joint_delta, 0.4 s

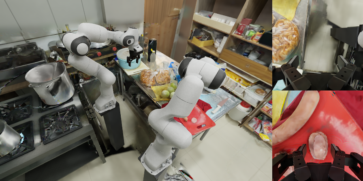R joints 0 25 11 -128 -11 153 -52, 531 -212 46, 1 0 -100, 46 -89 0, 53. L joints 0 -40 1 -154 1 113 45, 330 335 314, -1 0 -100, -100 0 1, 85. Camera -389 -502 976, 49 55 -67, 74 -67 0

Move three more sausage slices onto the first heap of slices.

R472414497427539488504500
